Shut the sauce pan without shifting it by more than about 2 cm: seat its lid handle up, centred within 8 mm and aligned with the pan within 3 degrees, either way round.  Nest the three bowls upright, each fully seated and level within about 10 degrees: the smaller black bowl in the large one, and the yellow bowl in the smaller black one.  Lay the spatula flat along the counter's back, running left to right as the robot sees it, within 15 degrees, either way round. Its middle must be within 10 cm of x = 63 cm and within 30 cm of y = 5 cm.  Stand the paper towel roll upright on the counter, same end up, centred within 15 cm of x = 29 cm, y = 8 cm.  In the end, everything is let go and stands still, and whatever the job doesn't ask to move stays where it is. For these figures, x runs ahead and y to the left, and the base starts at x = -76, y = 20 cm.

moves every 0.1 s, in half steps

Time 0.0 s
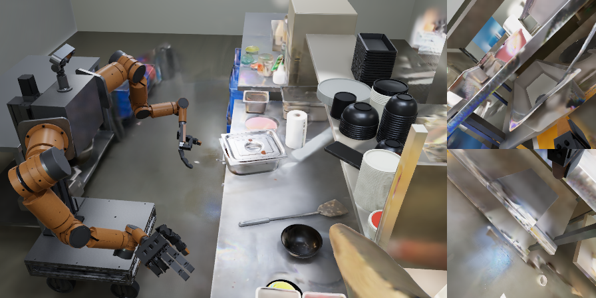C534 R460827518571570505494499600150e352799530 L460859775590540517515507401151e370804800 E500532

L502498498e502500500
L507492489498500502500e506500499
L514484478494498503500e514498498
L519474468492498503500e518498498
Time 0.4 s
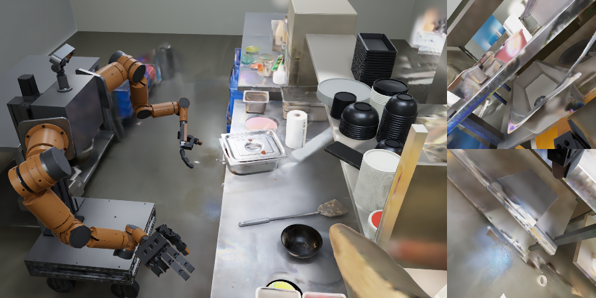C534 R460827519571570505494499600150e352799530 L462856772589542517516505401151e372803800 E500532

L522466459490498505500e524496499
L525456451489498507500e530494499
L526450443487498509500e536492498
L523444437485498510500e540490498
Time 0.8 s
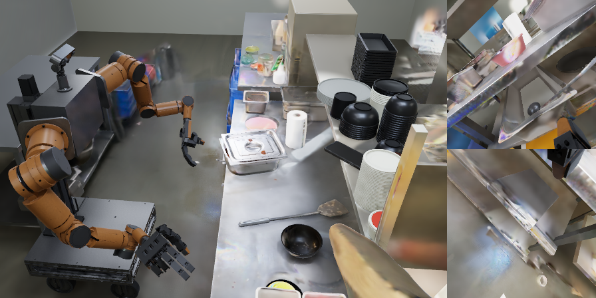C534 R460827519571570505494499600150e352799530 L467846760585550515519496402151e379802799 E500532

L519436434485500512500e542488497
L515430430486500516500e548486497
L508426429484502518500e548482497
L500424430484504518500e550480499
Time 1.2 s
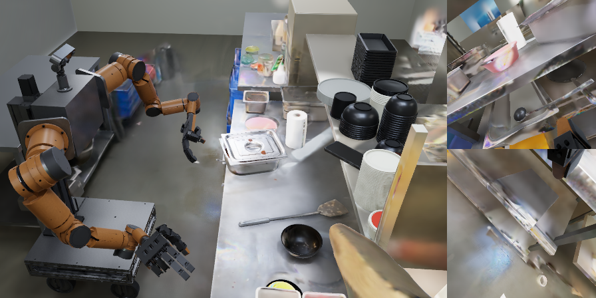C534 R460827519571570505494499600150e352799530 L469831745577563508520487403151e390798799 E500532

L490422431488506519500e550478499
L483420435488508523500e552474498
L475418440491508525500e552472498
L468418447493508525500e548470501
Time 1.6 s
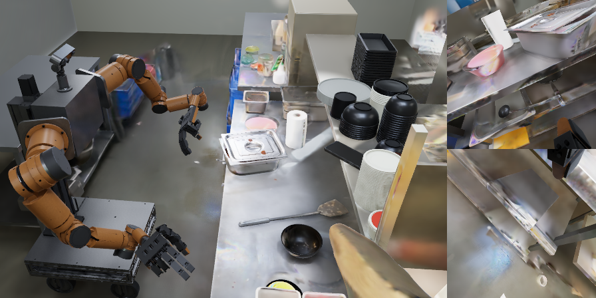C534 R460827519571570505494499600150e352799530 L464813731563578498518483403151e401792799 E500532

L461420454495510525500e546468501
L454424463497512526500e546466501
L451426471499512528500e544464501
L447430480503512528500e543464503
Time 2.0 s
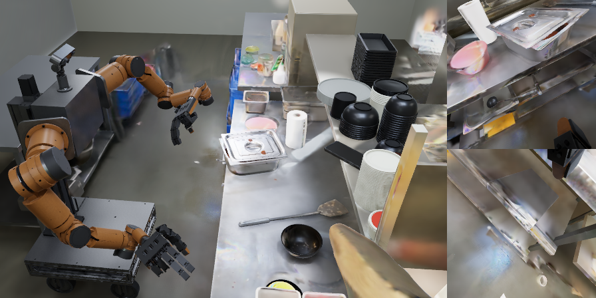C534 R460827519571570505494499600150e352799530 L452797724543590493514485402151e410785799 E500532

L446434488505512526500e537464504
L447440496507510525500e533466505
L450444499507510523500e531468505
L452448503508510521500e526468503
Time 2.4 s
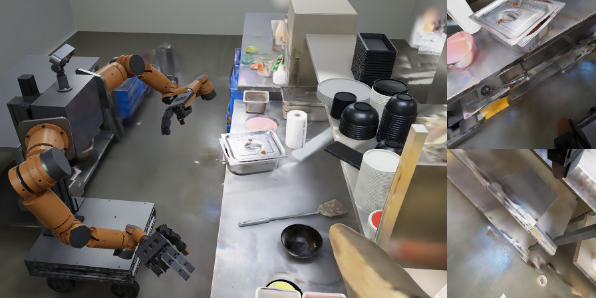C534 R460827519571570505494499600150e352799530 L440783723523597495509493401151e417778800 E500532

L457454509508510519500e525470503
L463460510508508517500e519474504
L469468509508506515500e517478504
L477474507505504510500e512484503
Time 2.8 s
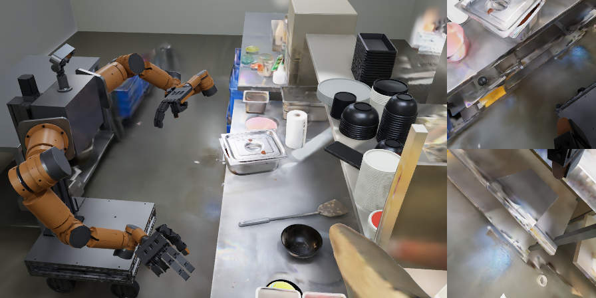C534 R460827519571570505494499600150e352799530 L432775725510600500504500400151e422772801 E500532

L483482506505504508500e508488501
L490490505502502504500e506492501
L496498502e502498502
hold
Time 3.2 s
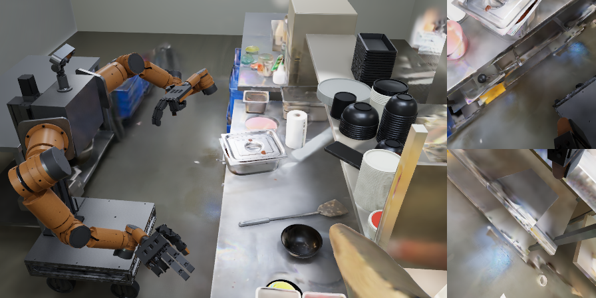C534 R460827518571570505494499600150e352799530 L430773726507600501502501400151e422771801 E500532

hold
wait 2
R497492506499500506493
R494484515497500512493
R487468530496498523482
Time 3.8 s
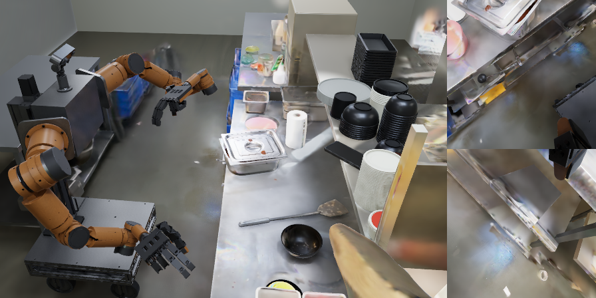C534 R459824521565576503495501600135e351799529 L430773726507600501502501400151e422771801 E500532

R482454542494498533482
R479444551494498537479
R478438555492498541479
R480436557492498541478
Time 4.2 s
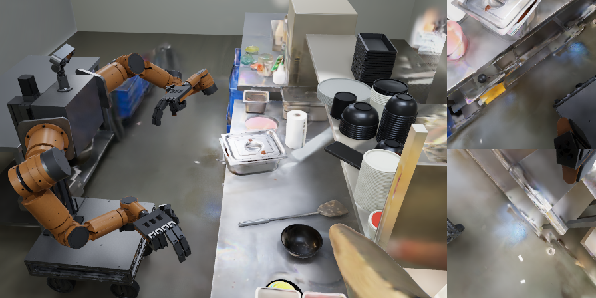C534 R454814529540591497493506600104e350799529 L430773725507600501502501400151e423771801 E500532

R480436559494498541478
R481436561494498541479e570478549
R483436560494498541479e582468553
R486438556494496537482
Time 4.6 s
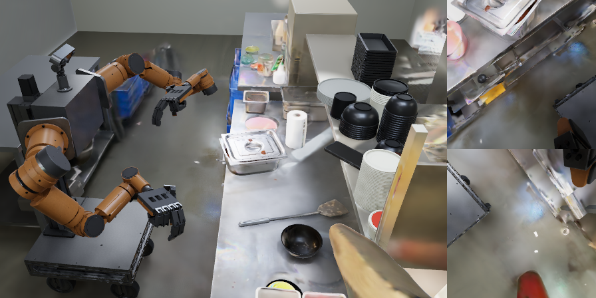C534 R448801541506599491490510599062e364795540 L430773725507600501502501400151e423771801 E500532

R486444552496498535482
R490460537497500525493
R497474525499498512492e538472520
R499490510e522484502
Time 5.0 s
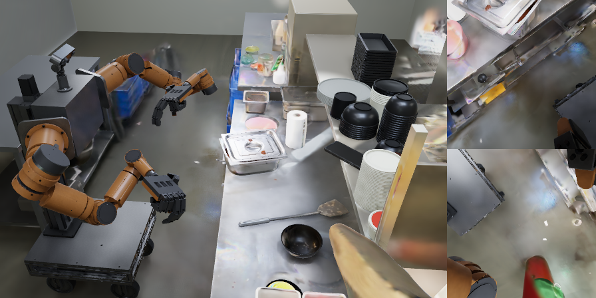C534 R446792550486598488486510599036e375788550 L430773726507600502503501400151e422771802 E500532

R502496502
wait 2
B505501502
B510501503
B515502503
B519502504
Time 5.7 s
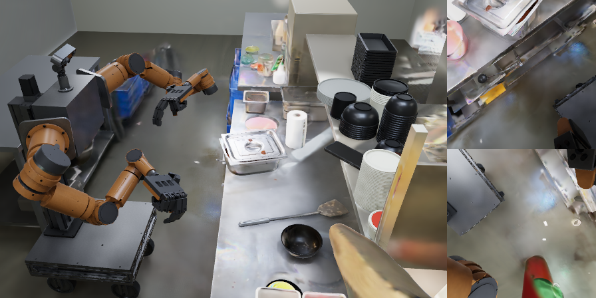C534 R447792550486598488486510599036e377787550 L431773726507600502503501400151e423771801 E500532

B521503504
B522503504
B522504505
B522504505
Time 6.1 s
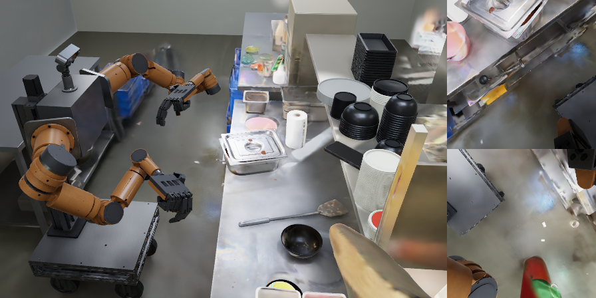C534 R453792551486598488486510598036e383787550 L436773726507600502503501400151e428771802 E500532

B522504505
B522504505
B522504505
B522504505
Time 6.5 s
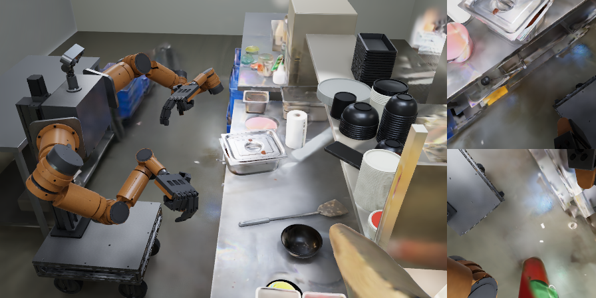C534 R459792552486598488485510598036e389787550 L441773727507600502504501400151e432771803 E500532

B522504505
B522504505
B521504505
B521504504
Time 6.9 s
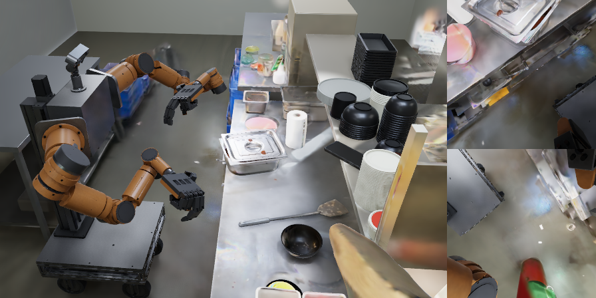C534 R465792553486598488484510598036e395787551 L445773728507600502505501400151e436771804 E500532

B521504504
B522504504
B522505505
B522505505
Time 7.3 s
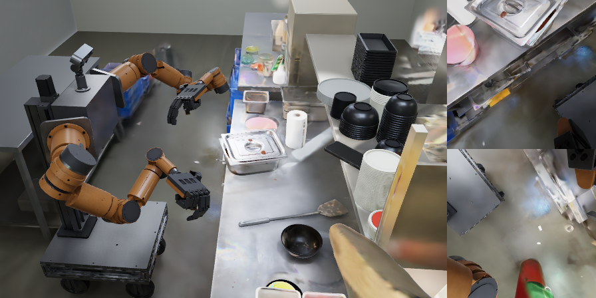C534 R471792554486598488483510598036e401787552 L450773729507600502505501400151e440771805 E500532

B522505505
B522504505
B522504505
B522504505
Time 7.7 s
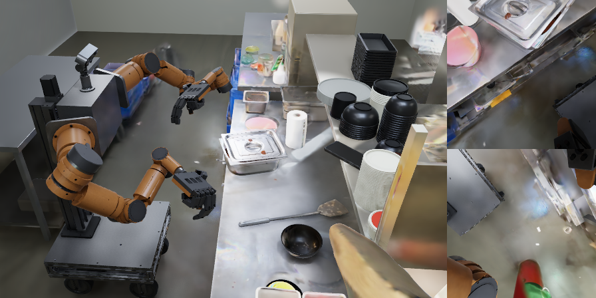C534 R477792555486598487483510598036e407787553 L455773731507600502506501400151e444771806 E500532

B522504505
B522504505
B522504505
B522504505
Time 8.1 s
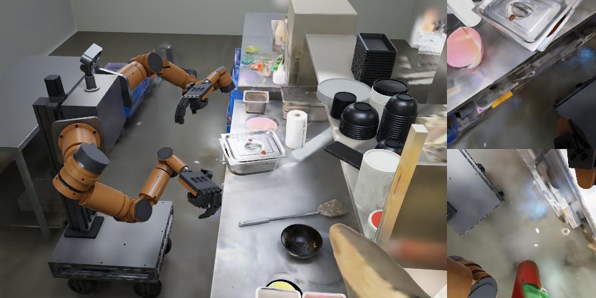C534 R483792557487598487482510598036e413787553 L459773732507600502507501400151e448771807 E500532

B522504505
B522504505
B522504505
B522504505
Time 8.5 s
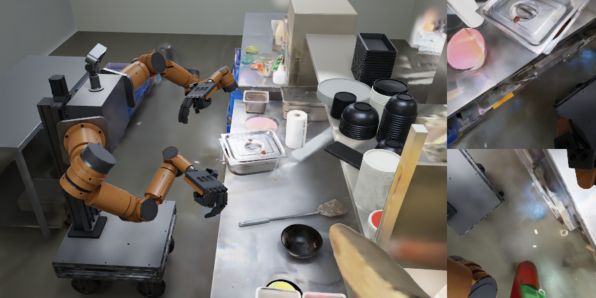C534 R488792558487598487481510598036e418787554 L463773733507600502508501400151e452771808 E500532

B522504504
B522504504
B522504505
B522504505
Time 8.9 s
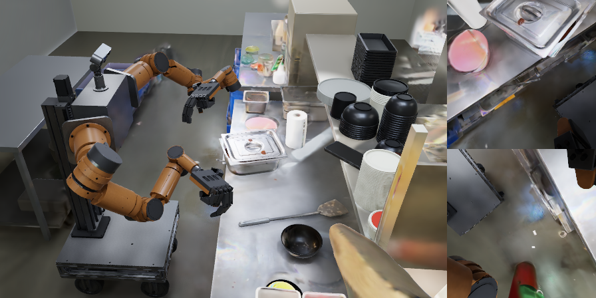C534 R494792559487598487481510598036e424787555 L468773734507600502508501400151e456771809 E500532

B521504505
B521504505
B521504505
B522504505
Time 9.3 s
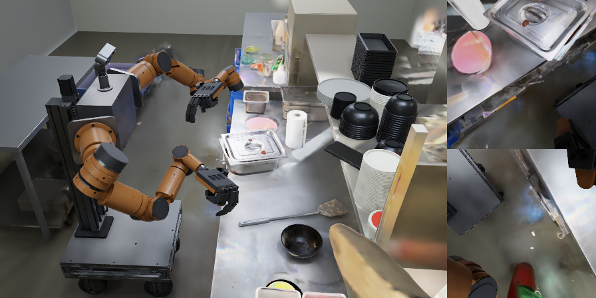C534 R501792561487598487480510597036e431787556 L473773735507600502509501400151e460771810 E500532

B522504505
B522504504
B522504504
B522504505
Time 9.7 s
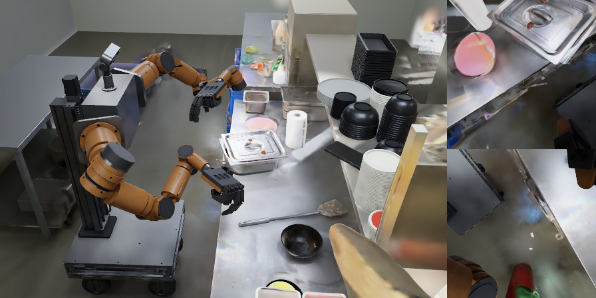C534 R506792562487598487479510597036e436787557 L478773736507600502510501400151e464771811 E500532

B522504505
B522504505
B522504505
B522504505
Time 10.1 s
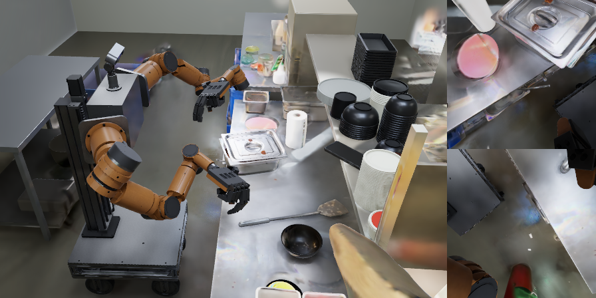C534 R512792564487598487478510597036e442787558 L482773738507600502511501401151e468771812 E500532

B522504505
B522504505
B522504505
B522504505
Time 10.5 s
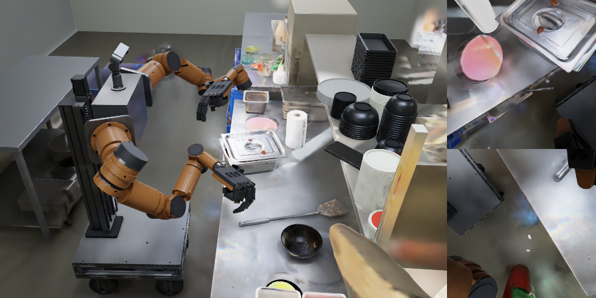C534 R518792566487598487478510597036e448787559 L487773739507600502511501401151e472771814 E500532

B522504505
B522504504
B522504505
B522504504
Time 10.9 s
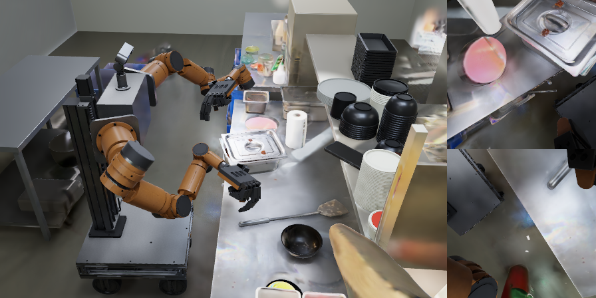C534 R524792567487598487477510597036e454787560 L491773740507600502512501401151e476771815 E500532

B522504505
B522504505
B522504505
B522504505
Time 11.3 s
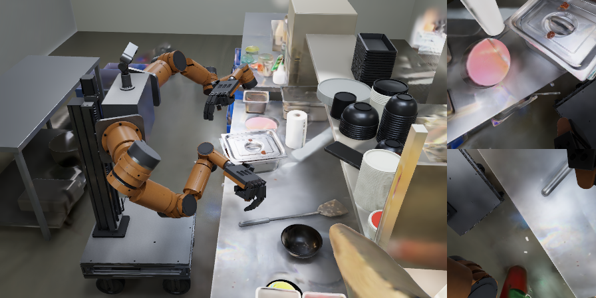C534 R530792569487598487476510597036e460787561 L496773742507600502513501401151e480771816 E500532

B522504505
B522504505
B522504505
B522504505
